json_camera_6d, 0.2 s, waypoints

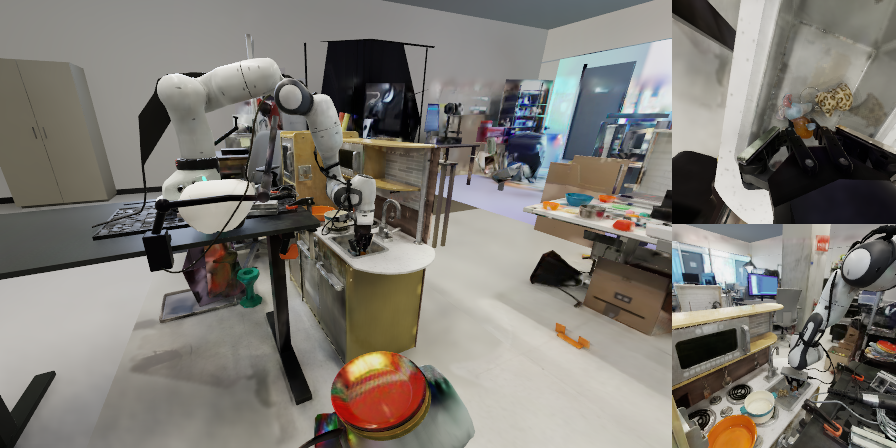R 107 135 1213, -2 93 36, 72 -23 66, 34. Camera 567, 0 -94 -34
{"arm": {"position": [0.107, 0.135, 1.213], "rotation": [-0.697, -0.272, 0.664, 0.717, -0.232, 0.657], "gripper": 0.034}}

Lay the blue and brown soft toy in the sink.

{"arm": {"position": [0.112, 0.139, 1.212], "rotation": [-0.704, -0.238, 0.669, 0.710, -0.242, 0.661], "gripper": 0.000}}
